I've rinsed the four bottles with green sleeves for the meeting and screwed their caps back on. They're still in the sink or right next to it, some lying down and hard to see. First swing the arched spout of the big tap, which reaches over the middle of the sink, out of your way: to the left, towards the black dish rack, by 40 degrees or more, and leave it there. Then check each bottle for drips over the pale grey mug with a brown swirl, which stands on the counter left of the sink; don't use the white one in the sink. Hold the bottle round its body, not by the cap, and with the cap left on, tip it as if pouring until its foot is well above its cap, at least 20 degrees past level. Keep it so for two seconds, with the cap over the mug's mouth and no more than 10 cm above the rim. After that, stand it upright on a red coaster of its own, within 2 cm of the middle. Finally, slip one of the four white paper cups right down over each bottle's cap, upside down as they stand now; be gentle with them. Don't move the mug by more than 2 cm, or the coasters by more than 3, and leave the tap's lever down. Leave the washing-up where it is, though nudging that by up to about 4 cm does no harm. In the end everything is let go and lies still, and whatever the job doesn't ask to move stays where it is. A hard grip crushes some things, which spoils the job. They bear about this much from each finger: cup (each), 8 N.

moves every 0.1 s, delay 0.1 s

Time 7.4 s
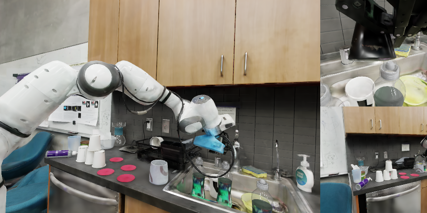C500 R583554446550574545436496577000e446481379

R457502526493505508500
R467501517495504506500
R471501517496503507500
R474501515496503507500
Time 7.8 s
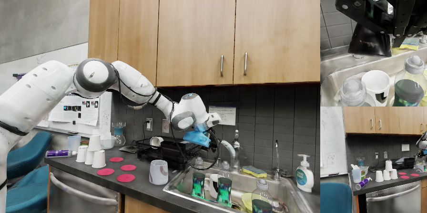C500 R574555455548579539440498580000e440479385

R476500515496503507500
R480498512497502505500
R483498514497502505500
R486497513497501504500
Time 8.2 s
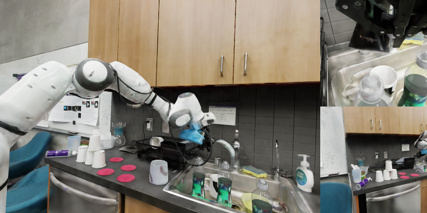C500 R570556460546582535442498581000e438479388

R488497512497501504500
R489497513498501504500
R491498512498501503500
R492499512498501503500
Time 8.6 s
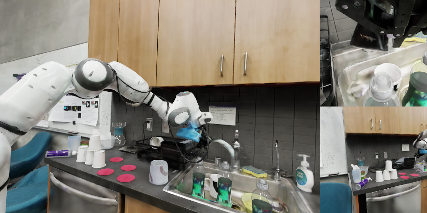C500 R567555462544583533443497582000e437479389

R493499513498501503500
R494500513498501503500
R496500511
R497500508
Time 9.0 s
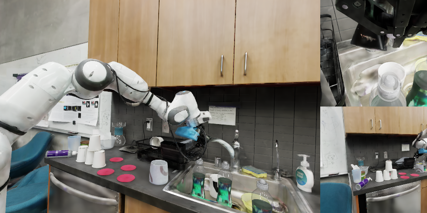C500 R565555465543584532444497582000e436479390

R498500506
R499500505
R499500504
R499500504
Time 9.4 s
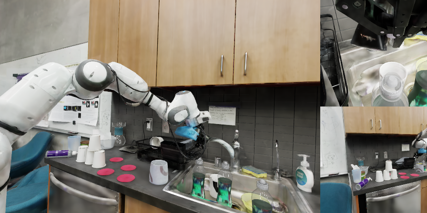C500 R565555465542585532444497583000e436479390

R499500504
R499500504
R500500502
hold
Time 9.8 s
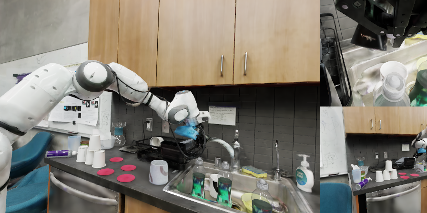C500 R565555467542585531444497583000e436480391

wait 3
R499497497
R497493496
R492483492
R486473488
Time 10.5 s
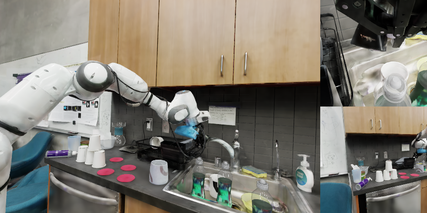C500 R565555467542585531444497583000e436480391

R485471478502496500500
R484473468505492500500
R491491459506488500540
R498507456507486500540
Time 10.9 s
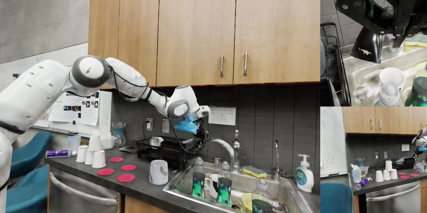C500 R564547464542584534442497581001e435476388

R506521459507487497540
R511528464507488495540
R513532471507490492540
R515533476506491491540
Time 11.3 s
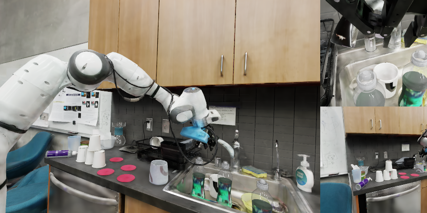C500 R567553452537582544432492573033e438474380

R517536479506493490540
R519537480505493489540
R514526485503496491534
R513524486503496491525
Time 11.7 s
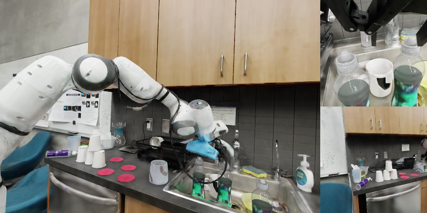C500 R572564446539577551426492567068e445477376

R513519489503497491516
R513517490503497491507
R512512491502498493500
R512511491502499493500
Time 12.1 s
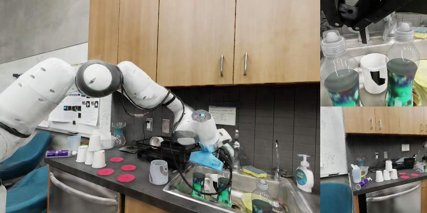C500 R575571443540573555423494564088e449481373

R511510492501499493500
R510509493501499493500
R509509493501500494500
R509508493501500494500
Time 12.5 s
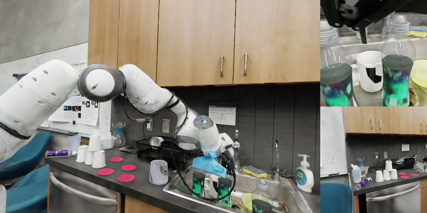C500 R577575441542571557422496562088e452483371

R509507493501500494500
R508507493501500494500
R508506493501500495500
R506504494500501495500
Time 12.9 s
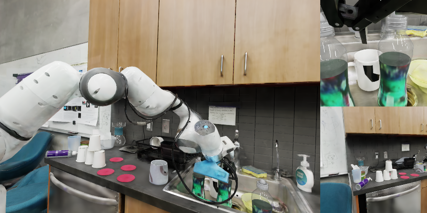C500 R578577441542570558421497561088e454485370

R505502494500501496500
R504500496500501496500
R503499496500501496500
R503498496499501496500
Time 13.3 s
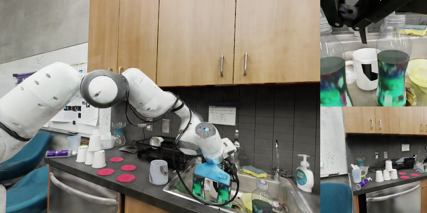C500 R579578440543569559421497561088e454486370

R503499495499502497500
R502499495
R500500497
R499501498
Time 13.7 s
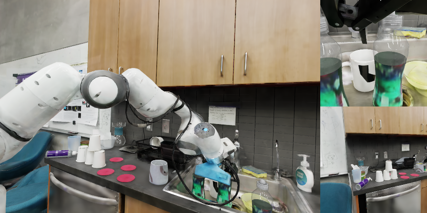C500 R580578440545568558422499562088e455487369

R498501498
R498501499
R497500499
R497500499
R498500499
R498499499
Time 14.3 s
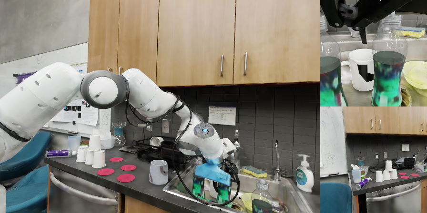C500 R580578439546568557422500562088e455487369

R498499500
R499498500
R499498500
R500500501
R502503503
R507510509
R512517516
R518525523
R524531528
R527532527
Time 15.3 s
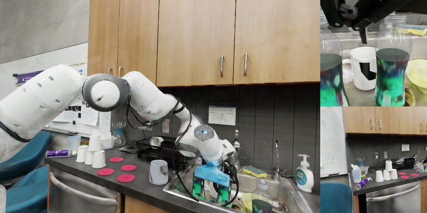C500 R581581442545568558421500562088e456490371

R528530526
R526525522
R523520519
R519515516
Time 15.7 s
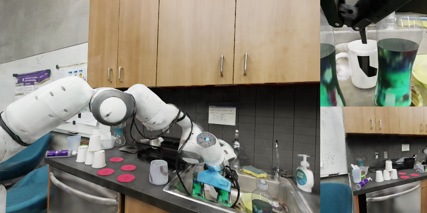C500 R585589448545568557422500562088e459499375

R517512514
R513509511500500499460
R510507509500499500460
R508506507500499500460
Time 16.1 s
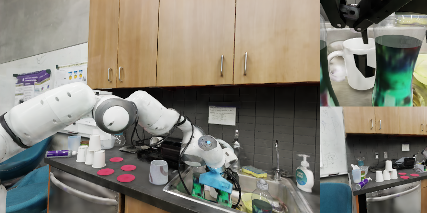C500 R588591450546568557422500563080e461505377

R506505506500499500460
R505505506500499501460
R505505506500499501460
R502502504500499501460
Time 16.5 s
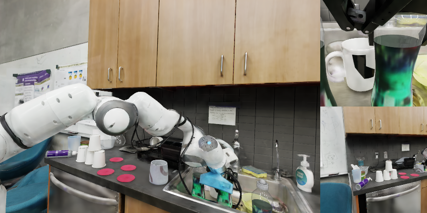C500 R589591451547567557422501562070e461506377

R499498501
R495486497
R492474494500500502490
R487455491500499503490
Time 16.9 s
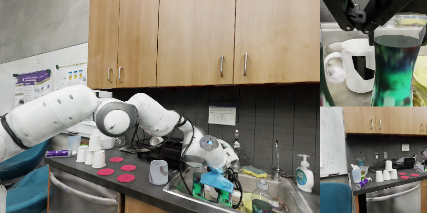C500 R590591451546567558422501562070e461506378

R480440488500499505490
R474430485500499506490
R469426482499499506490
R465427480499499507490
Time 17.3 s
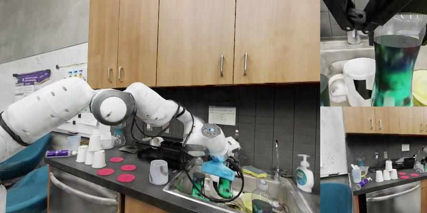C500 R589575451545567559421499562070e458498376

R463431478499499507490
R467453481499499506490
R473475485498499505490
R478494489498500504490
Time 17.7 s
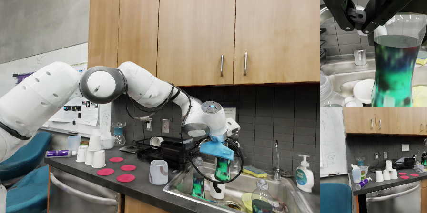C500 R585555448543567560421495561070e452484373

R482503491498500503490
R485504493498500503490
R487501494
R489497495
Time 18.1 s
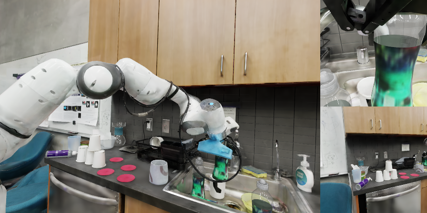C500 R582556446541569560421494561070e450481372

R492497496
R494498497
R497500499
R499502500
